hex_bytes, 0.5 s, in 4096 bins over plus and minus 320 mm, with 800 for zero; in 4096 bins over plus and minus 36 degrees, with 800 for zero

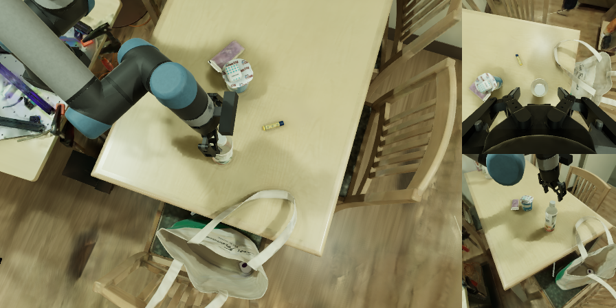R -27 873 256, 28 96 -4, -14 0 -99, 85. Camera 1119, 0 97 23, 100 0 0

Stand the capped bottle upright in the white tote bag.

8068027FF800800800091
